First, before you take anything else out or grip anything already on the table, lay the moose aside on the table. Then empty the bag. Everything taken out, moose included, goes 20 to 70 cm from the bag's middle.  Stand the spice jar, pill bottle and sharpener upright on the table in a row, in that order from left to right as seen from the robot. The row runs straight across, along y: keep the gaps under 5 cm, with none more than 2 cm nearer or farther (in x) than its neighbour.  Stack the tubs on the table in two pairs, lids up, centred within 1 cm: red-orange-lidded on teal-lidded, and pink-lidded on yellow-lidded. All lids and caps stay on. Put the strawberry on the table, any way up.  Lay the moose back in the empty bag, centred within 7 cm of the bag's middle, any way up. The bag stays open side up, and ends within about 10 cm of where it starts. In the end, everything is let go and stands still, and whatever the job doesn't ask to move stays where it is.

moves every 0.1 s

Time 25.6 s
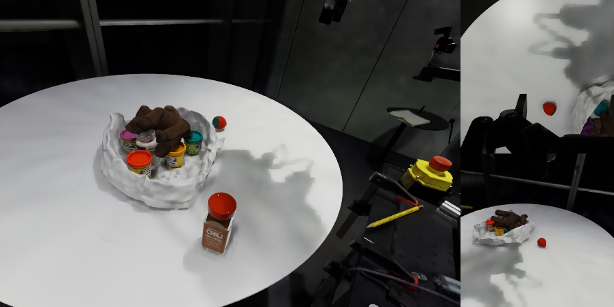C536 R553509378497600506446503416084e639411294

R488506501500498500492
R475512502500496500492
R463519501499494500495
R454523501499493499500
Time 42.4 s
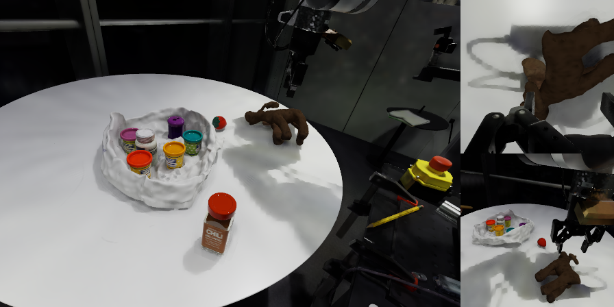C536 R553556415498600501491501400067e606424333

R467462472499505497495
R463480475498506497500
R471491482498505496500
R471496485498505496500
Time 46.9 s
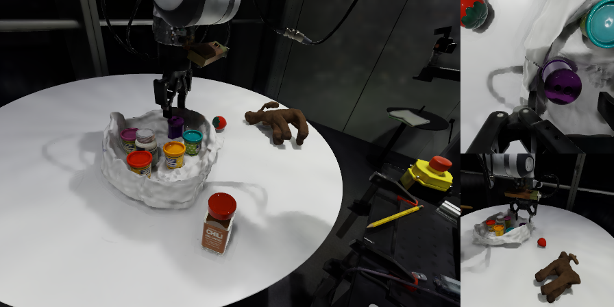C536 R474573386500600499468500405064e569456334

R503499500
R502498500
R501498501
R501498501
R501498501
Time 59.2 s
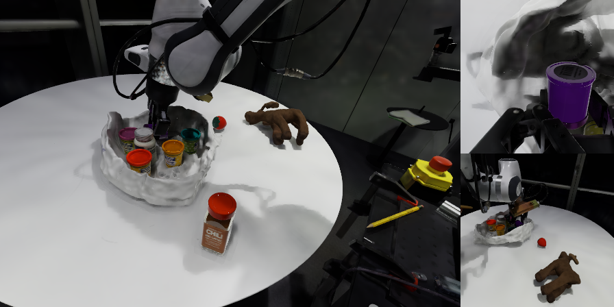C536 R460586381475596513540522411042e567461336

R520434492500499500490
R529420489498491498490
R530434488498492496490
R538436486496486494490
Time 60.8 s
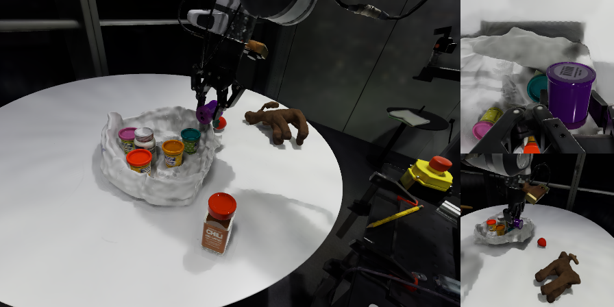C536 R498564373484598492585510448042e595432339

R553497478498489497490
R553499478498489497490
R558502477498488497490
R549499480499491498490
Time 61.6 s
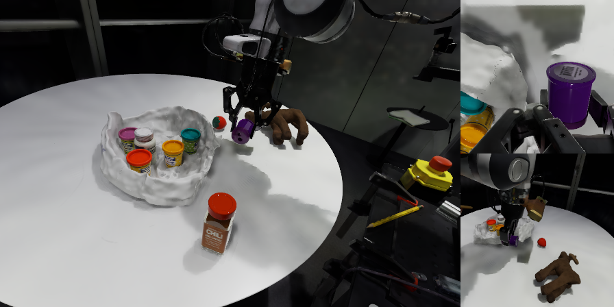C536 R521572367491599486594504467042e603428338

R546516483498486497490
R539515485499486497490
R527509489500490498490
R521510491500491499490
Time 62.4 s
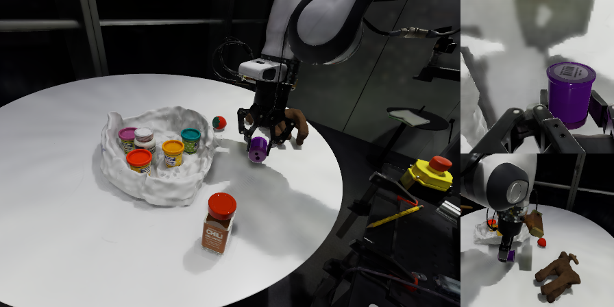C536 R531581364496598483598501482042e603430341

R514505494500496499490
R514503493500497499490
R515502492
R516502491
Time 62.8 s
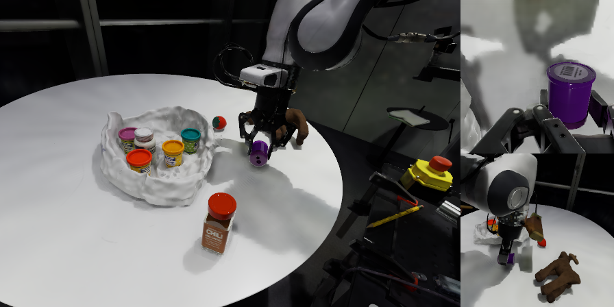C536 R532584363496598482599501483042e603431343

R515501492
R513499493
R512497494
R511496495
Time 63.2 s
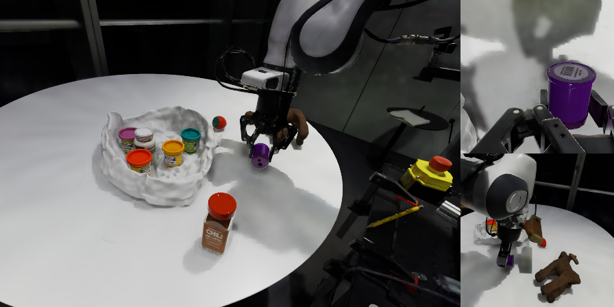C536 R533585362496598482599501483042e603432343

R511495495
R510495495
R508494497
R506493499
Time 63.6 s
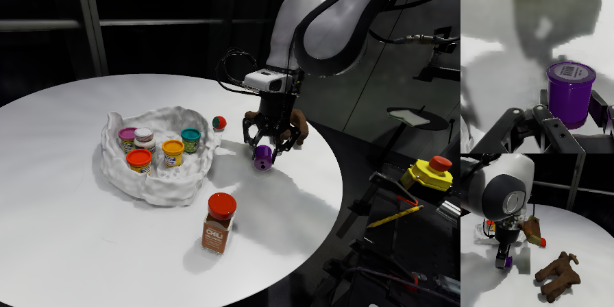C536 R535585361497598482599500485042e603431342

R504494501
R502496501
hold
hold
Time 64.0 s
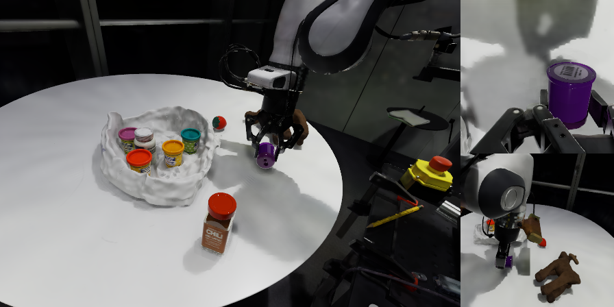C536 R536583362498599483599500485042e604429341

R498502498
R498502498
R498502498
R498502499
R498502499
R498502499
R499502499
R499502500
R499501500
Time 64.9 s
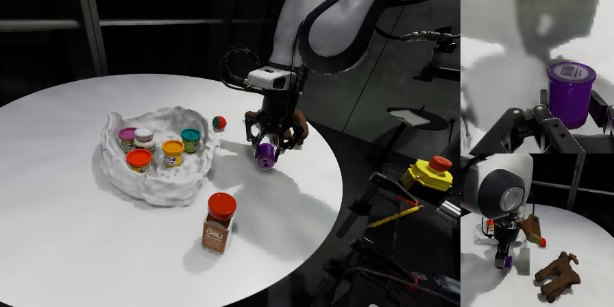C536 R536584361498598483599500485042e604430341

R498501501
R498500501
R497500501
R498500501
hold
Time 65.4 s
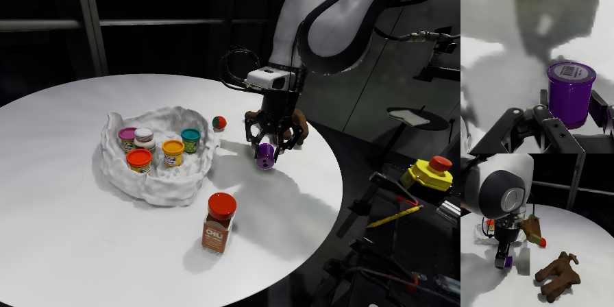C536 R536584361497598483599500485042e604430341

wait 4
R498505501
R495510503
R496510503
R498510503
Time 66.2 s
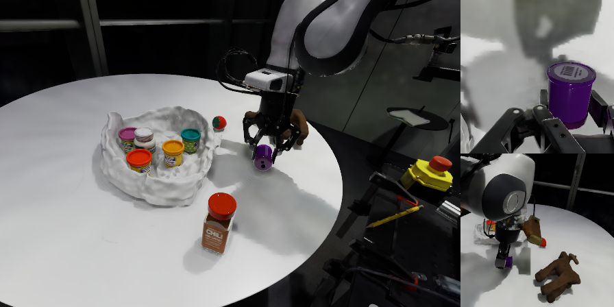C536 R534585361497598481599500485042e603431343

R500509502
R501508502
R501507502
R501505503503499500538
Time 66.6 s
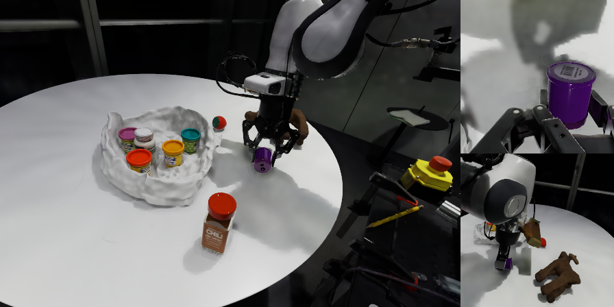C536 R535587361497598480599500484042e603432344

R500504503503499500538
R500503504503499500538
R500503504503499500529
R500503504503499500520
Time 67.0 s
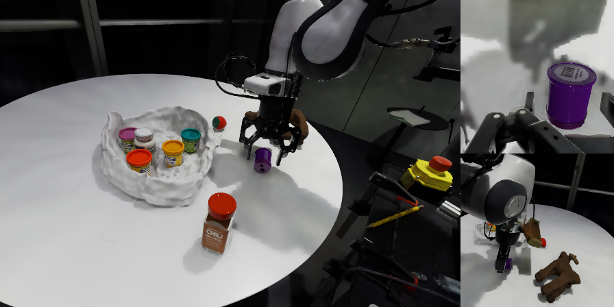C536 R535587361498598481599500486074e602433344

R500503503502500500511
R500502501
hold
hold
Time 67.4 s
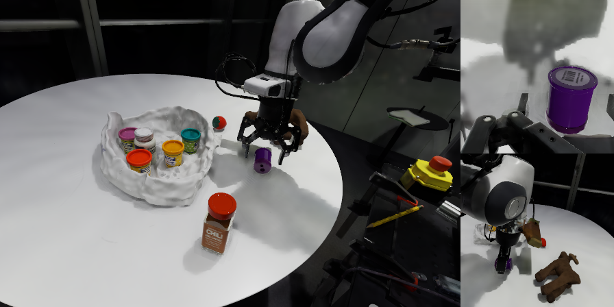C536 R535588362498598482599500486080e602433344

hold
hold
hold
hold
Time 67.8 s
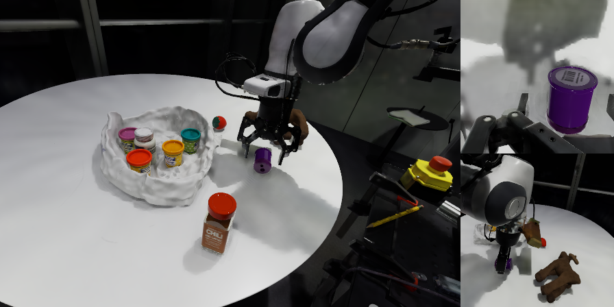C536 R535588362498598483599500485080e601433344

hold
R502499498507500499500
R504498497515500498500
R504496496521500497500
R505492493524500496500
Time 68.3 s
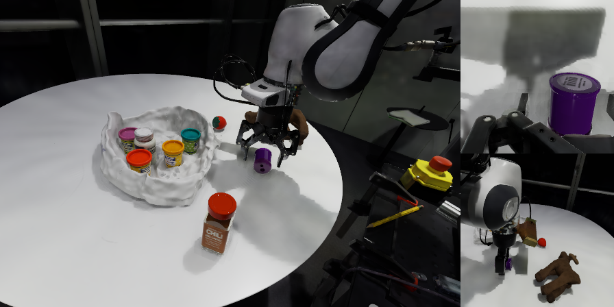C536 R535590363500600496599500486080e596432339

R504487494525500496500
R504484496525500497500
R504485498525501497500
R504487499525501498500
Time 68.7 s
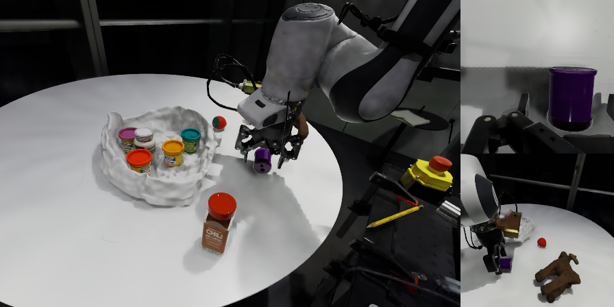C536 R534589361504597522599499487080e587430324

R503489500525502498500
R503491501525502497500
R504494503525502496500
R503496505526502496500
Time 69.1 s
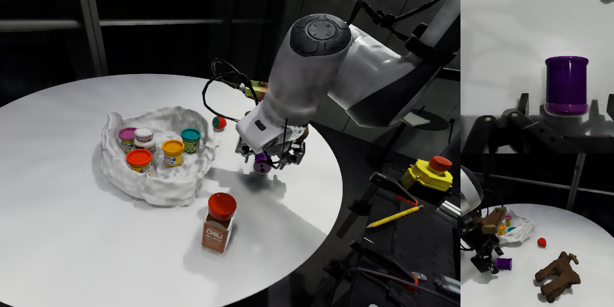C536 R535587359506589545599500487080e581430311

R501497508527502496500
R499498510528502496500
R498499509528501496500
R498500508528501496500
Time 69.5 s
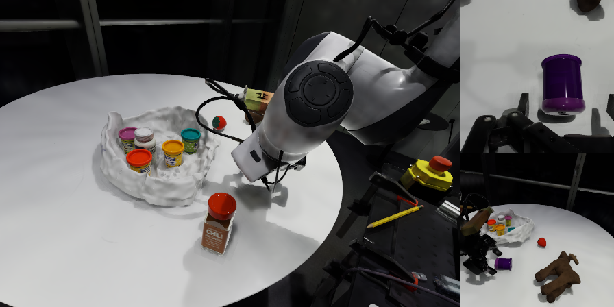C536 R536586360509575566599500486080e577433302

R498500508521501497500
R498500508513501498500
R498499508507501499500
R500497510504501499500
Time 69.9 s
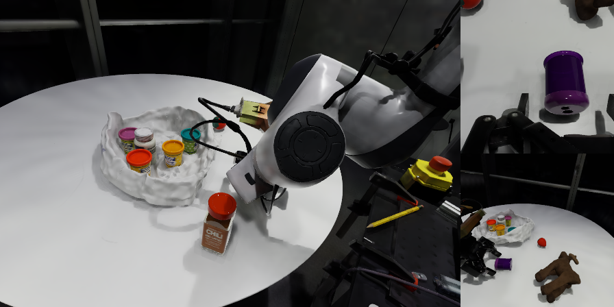C536 R535587359510566574599500486080e572437296

R501495509503501499500
R501495508503501499500
R501497506
R501498503
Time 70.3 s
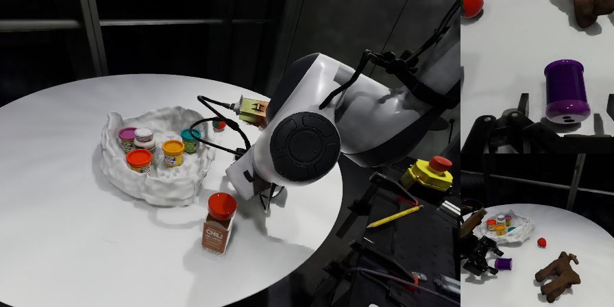C536 R535586362511564576599500485080e572437296

hold
hold
R500501498
hold
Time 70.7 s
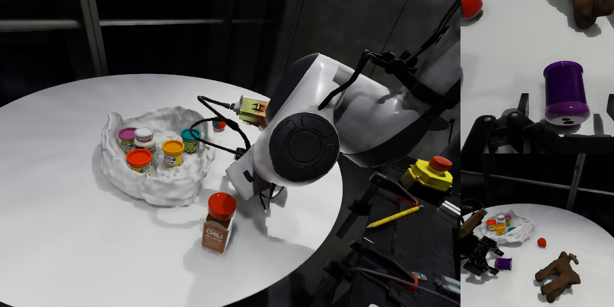C536 R535586362511564576599500485080e572437297

hold
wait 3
R498502501
R496504502
R496506502
